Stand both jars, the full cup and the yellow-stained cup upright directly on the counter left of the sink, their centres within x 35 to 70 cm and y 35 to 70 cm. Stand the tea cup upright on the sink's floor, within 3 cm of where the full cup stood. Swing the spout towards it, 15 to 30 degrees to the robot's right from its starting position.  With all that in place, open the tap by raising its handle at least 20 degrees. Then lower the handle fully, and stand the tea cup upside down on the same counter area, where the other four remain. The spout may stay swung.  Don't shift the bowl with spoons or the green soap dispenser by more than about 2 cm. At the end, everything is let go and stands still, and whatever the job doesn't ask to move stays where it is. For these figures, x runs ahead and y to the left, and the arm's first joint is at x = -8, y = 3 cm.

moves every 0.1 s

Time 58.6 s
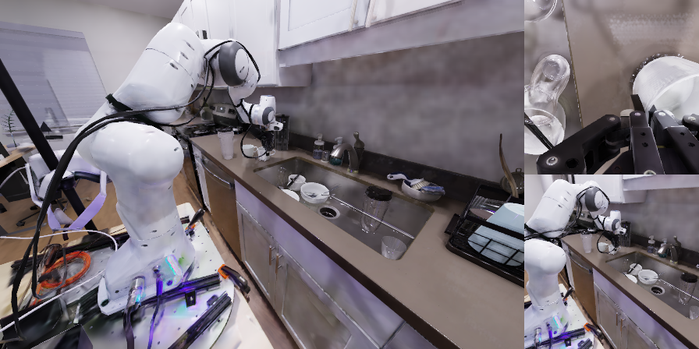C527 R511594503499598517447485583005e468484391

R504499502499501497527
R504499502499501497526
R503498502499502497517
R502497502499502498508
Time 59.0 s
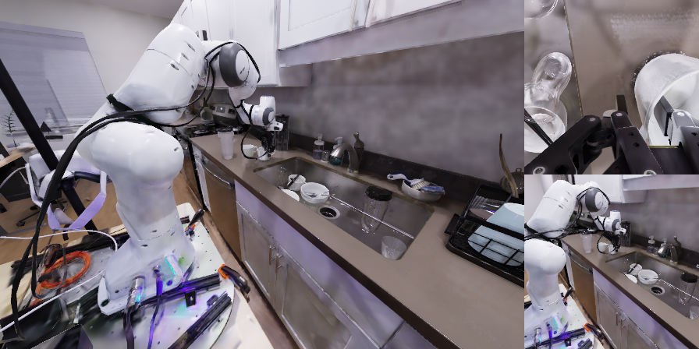C527 R512595503500599517447486584032e468484392

R501496501
R500497500
R499499499
R500500498
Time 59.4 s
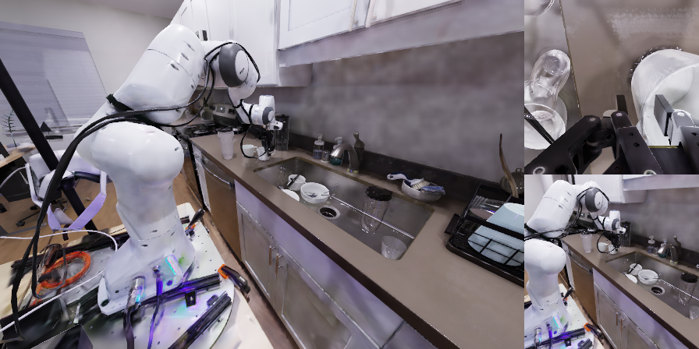C527 R512594504502598517448486584032e468484392

R500500497
R500500497
R499500497
R499500498
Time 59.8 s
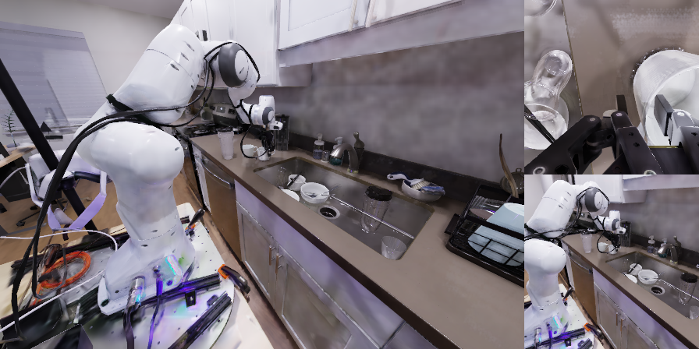C527 R512594504502599516448487584032e468484392

hold
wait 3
R499491499
R499484498
R499468495
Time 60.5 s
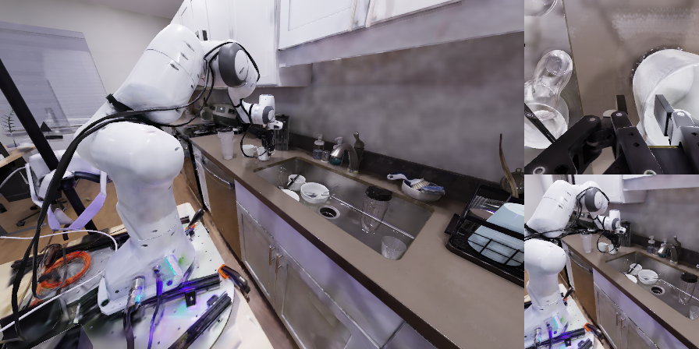C527 R512593504502599516448487584032e467483392

R498455491
R503447480500499500500
R508444470500498500500
R516460458499496500500
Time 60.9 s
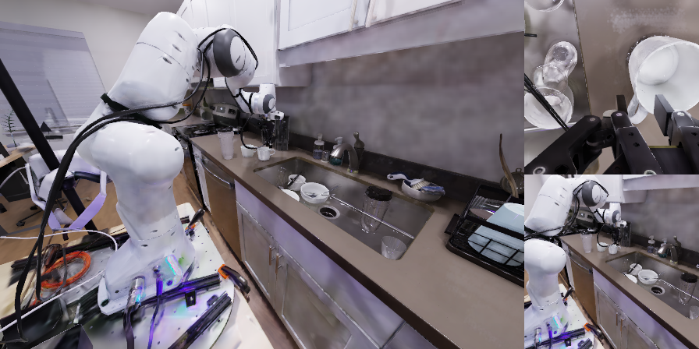C527 R514578502503599516448488584032e466478388

R521476450498495501500
R521490448498494501500
R520498448499494501500
R518500449499493502500
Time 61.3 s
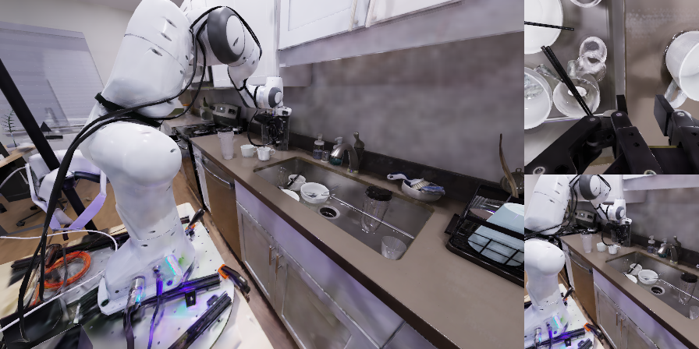C527 R523574489503599513445491583032e467471381

R516499453500493501500
R516498454501493501500
R516498454501493501500
R515499456502493501500
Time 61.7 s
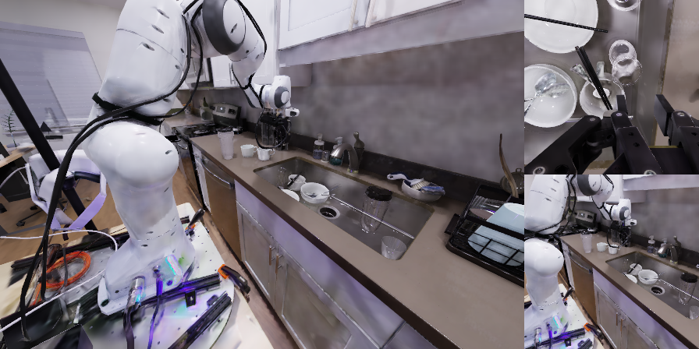C527 R531574477503599510441494580032e469468376

R516501456502493501500
R516502455502493501500
R515503457502493500500
R515504457502493500500
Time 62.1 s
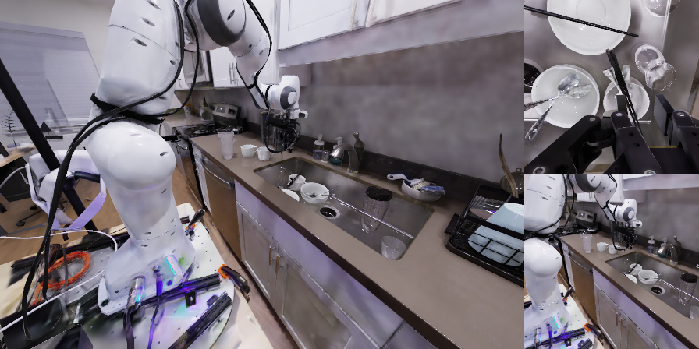C527 R539576464502600508437495577032e470465371

R515504457502492500500
R513504458503492500500
R514505457503492500500
R515505456503492499500
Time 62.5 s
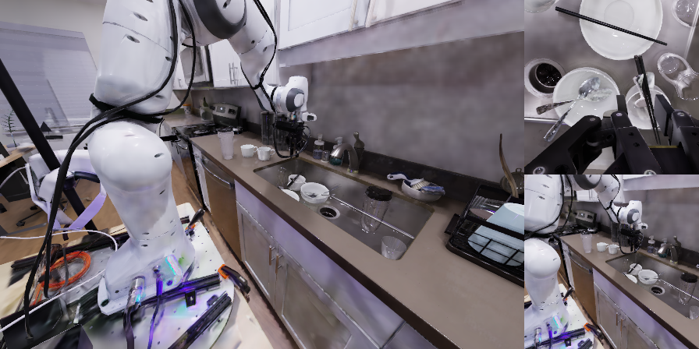C527 R546578452502600506432497573032e472463367

R514505458502493499500
R514505458502493499500
R515505458502492499500
R515505460502492499500
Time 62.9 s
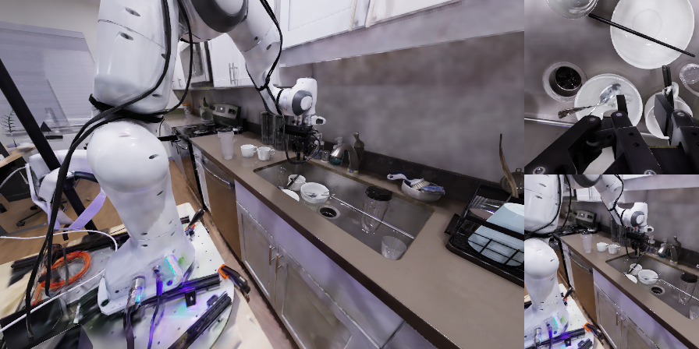C527 R553580440503600505428499570032e473462363

R517505460502492499500
R519505460502492499500
R519504462502492498500
R522504464502492498500
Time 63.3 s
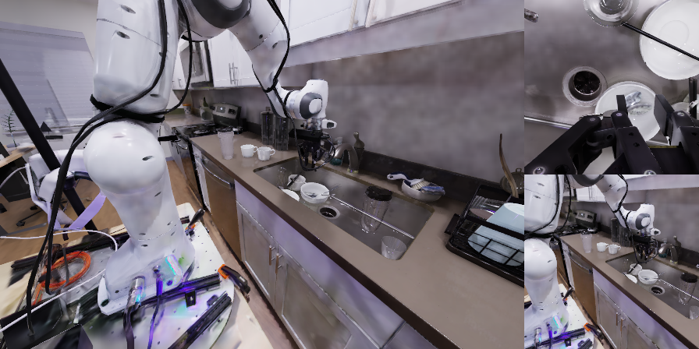C527 R560582429503600503424500565032e475462360

R524505465502492498500
R525505467502492498500
R529506469502491498540
R533508471502491498540
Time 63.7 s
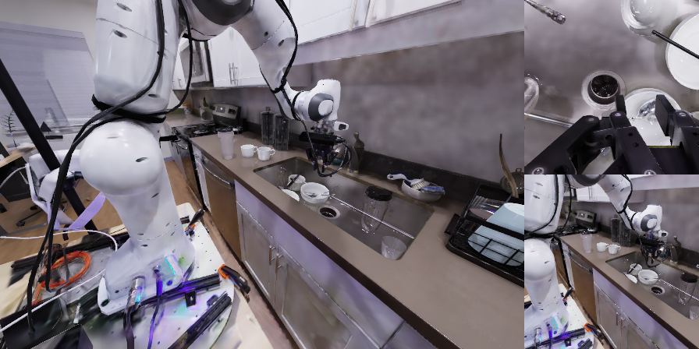C527 R568582418504600502421502561038e477462357

R534509475501491498540
R539510478501492498540
R543510480501492497534
R544509482501492498525
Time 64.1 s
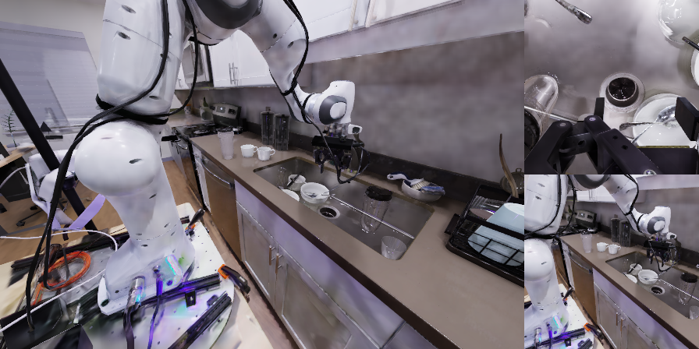C527 R578584409505600501417503556072e482465356

R546509483500491498517
R548509484500491498508
R547508485499491498500
R548508485499491499500
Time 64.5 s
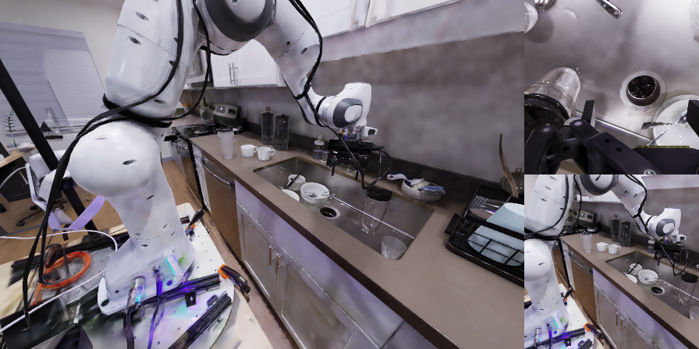C527 R591585404507600501414505551085e488470356

R549508485499491499500
R549508486499492499500
R550508485499492499500
R551508485499492499500
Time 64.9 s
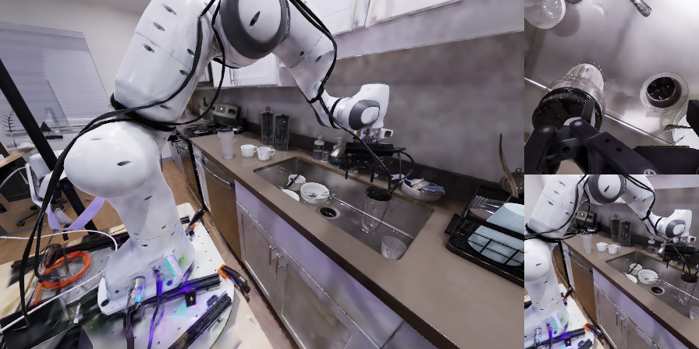C527 R603586398508600500411507546085e495476356

R550508486499492499500
R538508491500493499500
R534508493500494499500
R530507494500494499500
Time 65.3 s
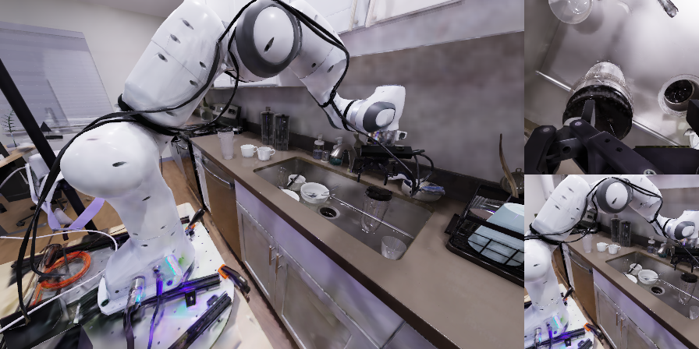C527 R613587395508600499410508542085e500483355

R528505495500494499500
R526504494500495499500
R523504494500495499500
R518504496500496499500
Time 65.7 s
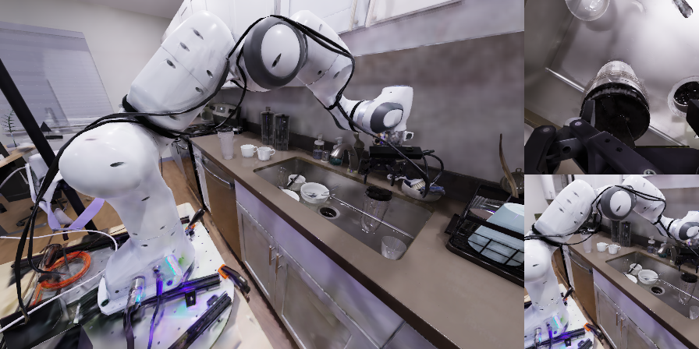C527 R619588393509600498409509539085e503488355

R516505496501496499500
R515505497501496500500
R515504496501496500500
R516504495501496500500
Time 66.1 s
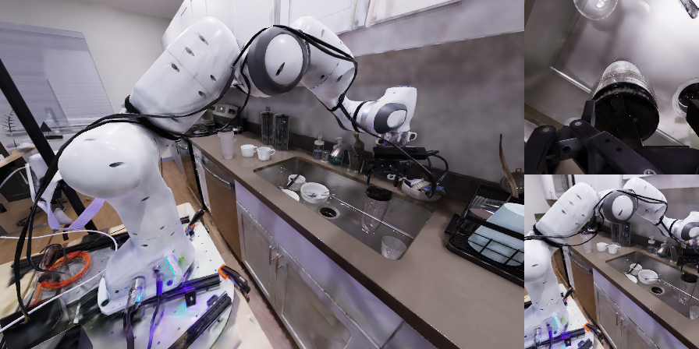C527 R621588392509600497408510538085e505491355

R515504496501496499500
R512504497501497499500
R509504498501497500500
R507503499
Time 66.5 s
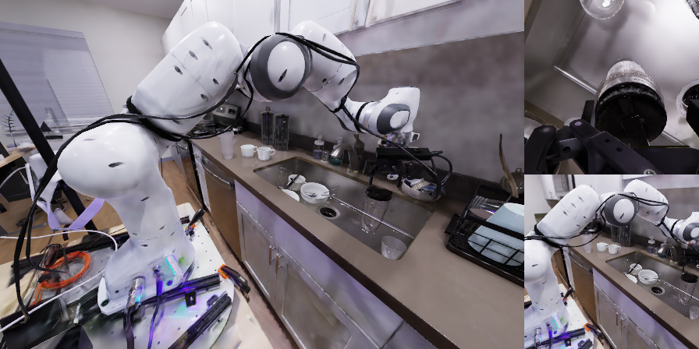C527 R623588392509600497408510537085e506493355

R506503499
R506503498501497499500
R505503498
R503502500
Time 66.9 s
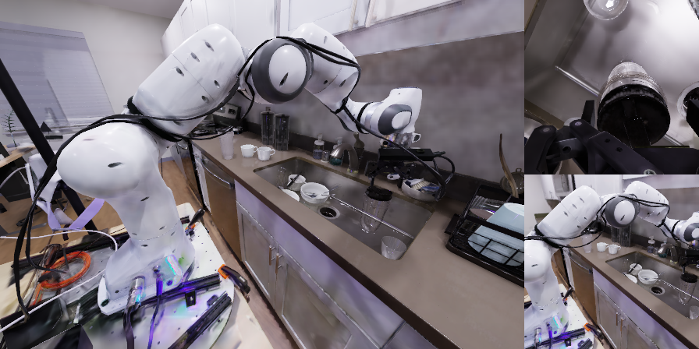C527 R624589391509600497407510536085e506494355

R503501502
R502500503
R501500503
R501500502
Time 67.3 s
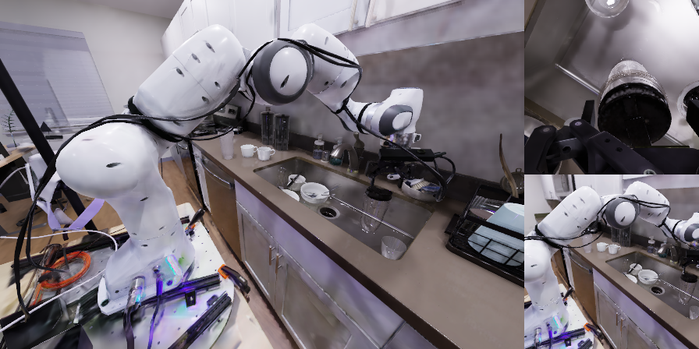C527 R625589391510600498407510535085e507495355

hold
hold
hold
hold
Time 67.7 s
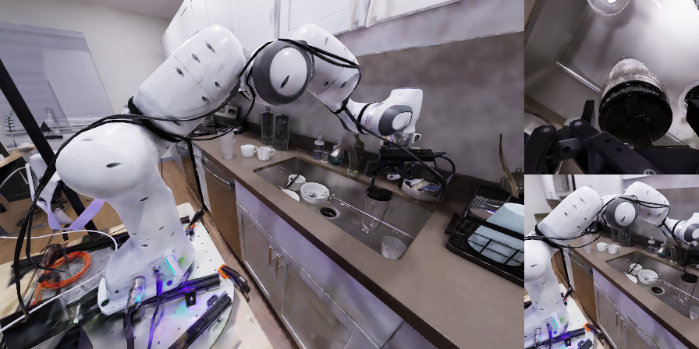C527 R625589392510599498407510535085e507495354

hold
R500507497500499501500
R501513494500498501500
R501521494
R502525496
R501528498
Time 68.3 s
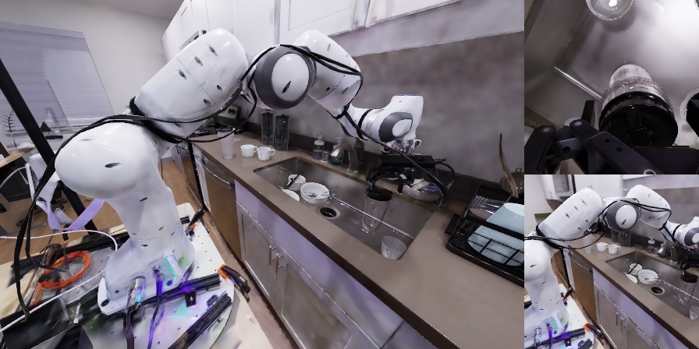C527 R625595390510600498406510534085e508497354

R500527501
R500519501
R501515502
R502512503
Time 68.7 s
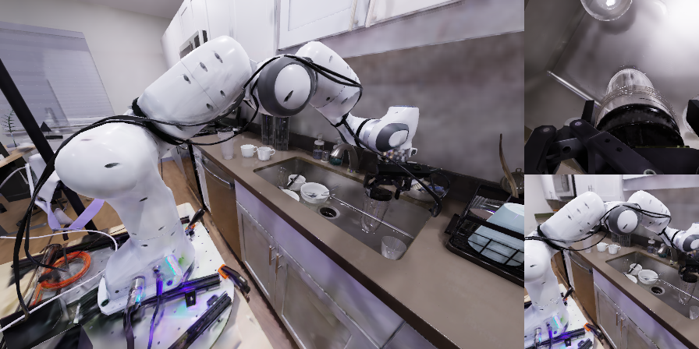C527 R625602390509600498406509534085e509500354

R502507503
R503504506
R505501508
R505499507
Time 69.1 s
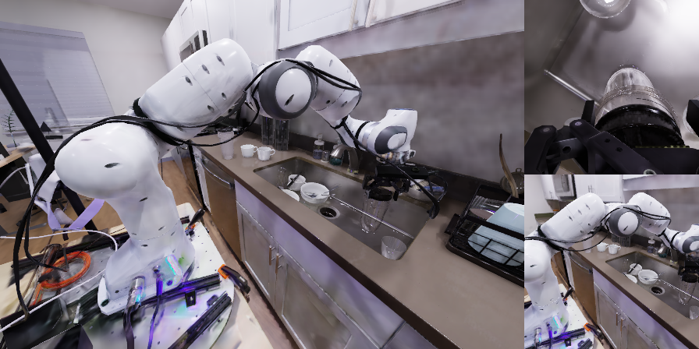C527 R625603391509600499406509533085e510502355

R505499508
R505500509
R503500508
R503500509
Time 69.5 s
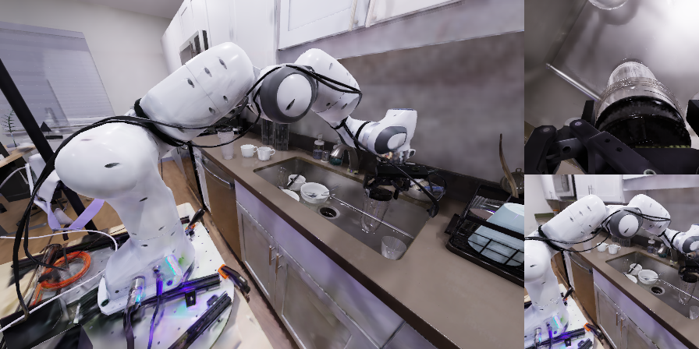C527 R627603393511599500406510533085e510504355

R502500510
R501499508
R500499506
R500499504
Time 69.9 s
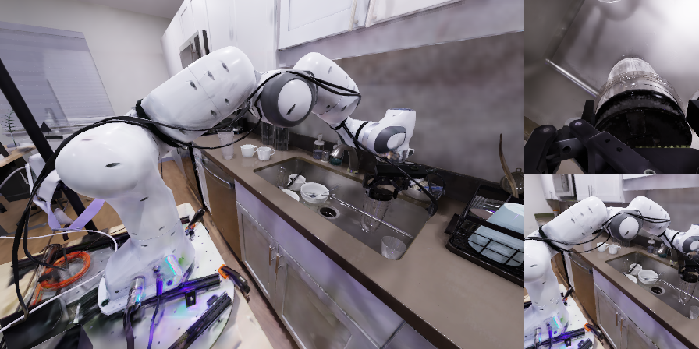C527 R627604394511599500406510532085e510505356

R499499502
R499499502
R498499502
R499499502
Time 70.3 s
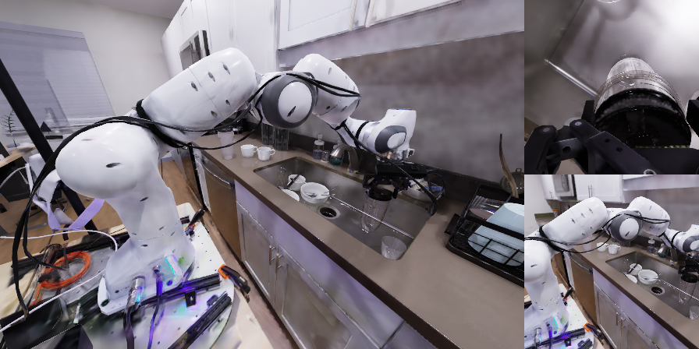C527 R627604395510600499406509532085e511506356

R499499502
hold
hold
R500500498
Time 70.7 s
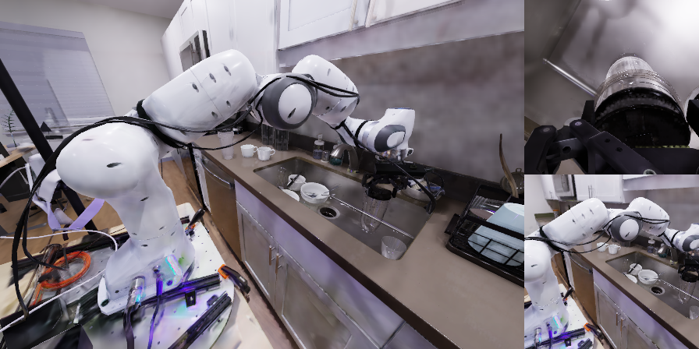C527 R627603396509600499406509533085e511507356

R500500497
R500500498
hold
hold
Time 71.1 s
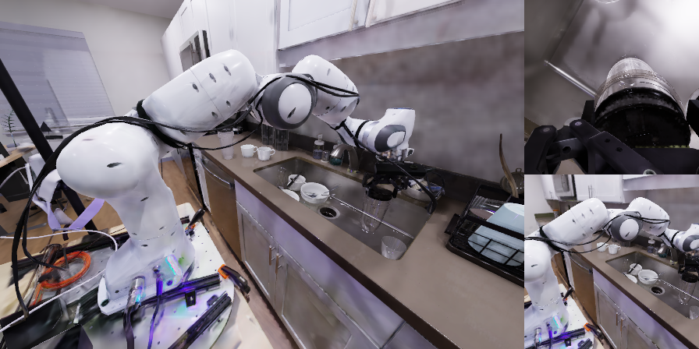C527 R627603395509600498406509533085e511507356

R500500500500499500470
R500500500500499500470
R500500500500499500470
hold
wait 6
